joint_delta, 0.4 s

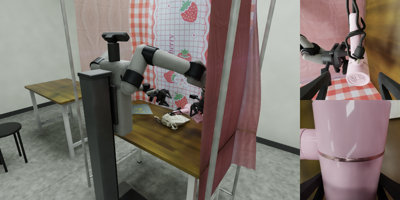R joints -55 63 -67 -85 27 12 -60, 427 -273 129, -3 48 -88, 95 -25 -17, 66. L joints -20 28 -36 -99 -59 -60 -15, 370 -99 202, -12 -95 -29, 3 29 -96, 67. Camera -639 -755 651, 73 60 -34, 64 -77 0

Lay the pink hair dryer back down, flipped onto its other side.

R493523477476468488521459 L496539502496547506492501
